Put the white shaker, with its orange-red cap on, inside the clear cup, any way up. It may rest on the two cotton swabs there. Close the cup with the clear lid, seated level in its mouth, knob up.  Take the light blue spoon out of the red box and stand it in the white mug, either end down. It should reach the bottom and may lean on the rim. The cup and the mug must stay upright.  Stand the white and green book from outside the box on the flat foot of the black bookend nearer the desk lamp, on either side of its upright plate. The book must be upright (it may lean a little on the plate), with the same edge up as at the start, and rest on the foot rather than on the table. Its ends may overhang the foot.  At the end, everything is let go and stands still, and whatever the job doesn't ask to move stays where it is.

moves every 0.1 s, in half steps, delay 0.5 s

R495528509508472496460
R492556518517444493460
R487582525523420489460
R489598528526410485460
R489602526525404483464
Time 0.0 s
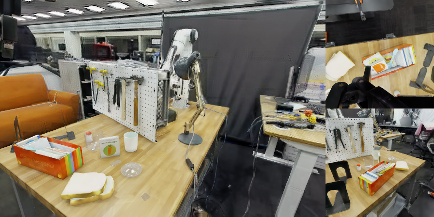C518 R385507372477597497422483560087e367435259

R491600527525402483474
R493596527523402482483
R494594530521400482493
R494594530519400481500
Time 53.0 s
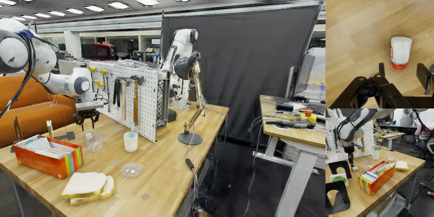C518 R395610465500600499417499444051e387501354

R498532512504504499500
R497536514506504500500
R497538516506504500500
R496532518506504500500
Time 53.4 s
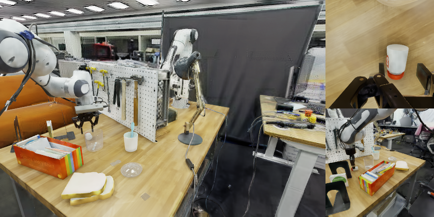C518 R395613463500600497417499444051e387501354

R498526518506504500500
R497520520506504500500
R499516521506504500500
R499514521506504500500
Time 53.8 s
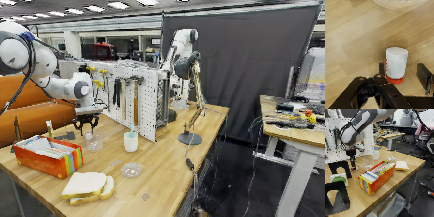C518 R395615462500600497417498444051e387502354

R499514521506504500500
R497514520506504500500
R499512516
R498508512
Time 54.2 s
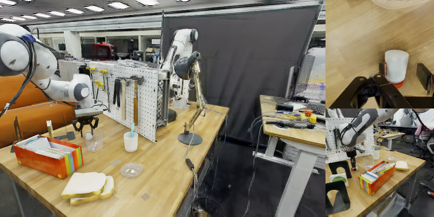C518 R395617462500600497417498444051e388503354

R498502506
R497498503
R498496499
R499496497
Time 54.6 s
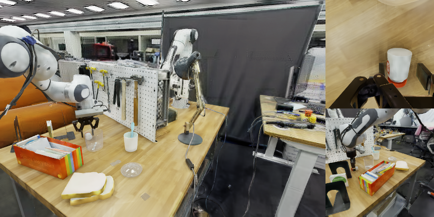C518 R395618464500600499416499445051e388504354

R501498496
R501498496
R501498496
R501498496
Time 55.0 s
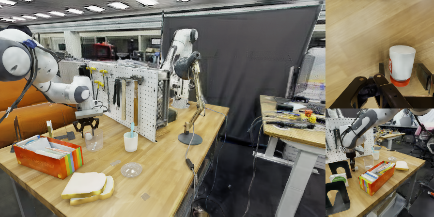C518 R395619465500600500416500446051e387506355

R501498496
R501498496
R499498496
R499498496
R499498496
R499498496
R499498496
R499498496
R499498496
R499498496498500499460
R499498496498500499460
R499498496498500499460
R499498496498500499462
R499498496498500499469
R499498496500500500471
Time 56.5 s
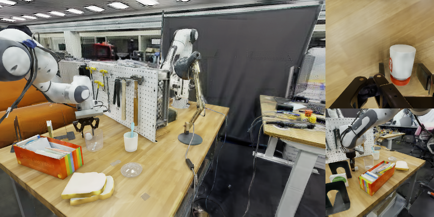C518 R395619465500600500416500446048e387506355

R499498497500500500471
R501498498500500500471
hold
hold
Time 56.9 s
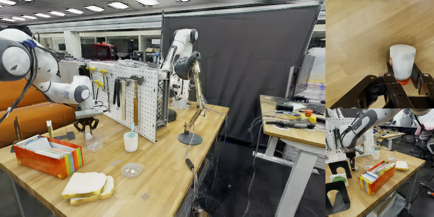C518 R395619465500600500416500446029e387505355

hold
hold
R499480502
R499460502
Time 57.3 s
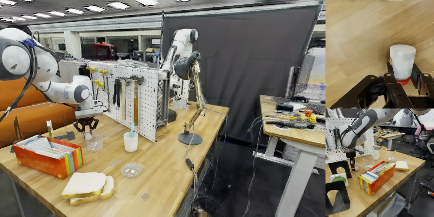C518 R395619464500600499416500446029e387505355

R500422500
R501392496
R511366479
R521352463
R546374427503500505490
R564400397509500511490
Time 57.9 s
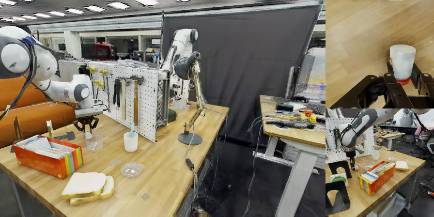C518 R395615465500600500416501446029e387501354

R576446374512498515490
R577478363516496516490
R560498379515496513490
R537504401513494511490
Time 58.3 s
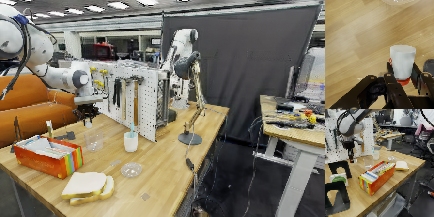C518 R398595464501600501416502446029e389487350

R513510437510494508490
R496516467509494505490
R487510494509494505490
R484504509509494505490
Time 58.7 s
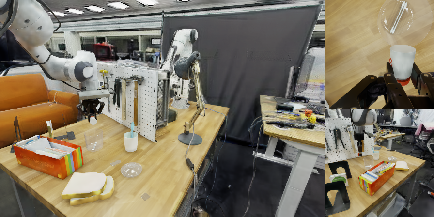C518 R413589447496600506415500448029e395470340

R485496518507494504490
R491492520508494503490
R492490523508494503490
R493492521508496503490
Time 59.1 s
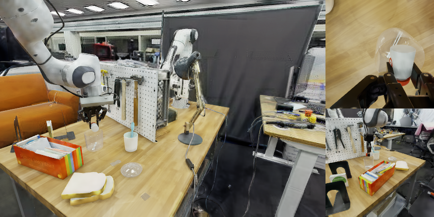C518 R417592437494600508415499448029e398464334

R494494517506496502490
R498496512
R499498508
R500500506
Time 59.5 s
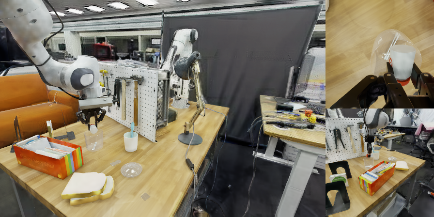C518 R416592437494599509415499447029e398463334

R501502504
R501502504
R501502504
R501502504
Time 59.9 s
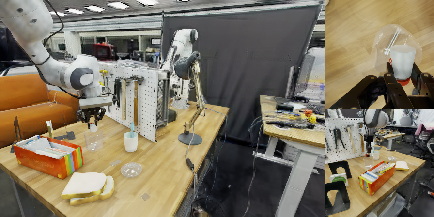C518 R415591438493599511416500446029e399463334

R501502504
R501502504
R501502503
R499504502
R499504502
R499504502
R499504502
R499504502
R499504502
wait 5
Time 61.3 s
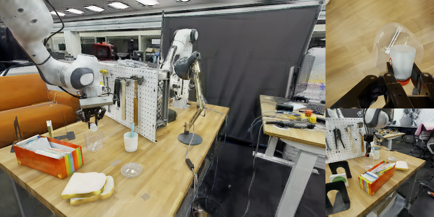C518 R415591439493599511416500446029e399464334

hold
hold
hold
hold
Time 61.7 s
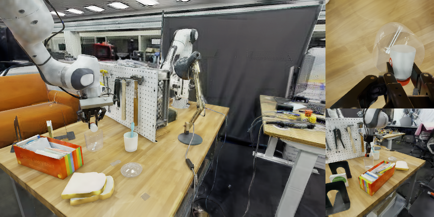C518 R415592439493599511416500446029e399465335

R501524496
R501548498
R503570499
R503582503
R508576509
R509564511
R511540512
R511520512
R511506512505498497490
R511500510506498496490
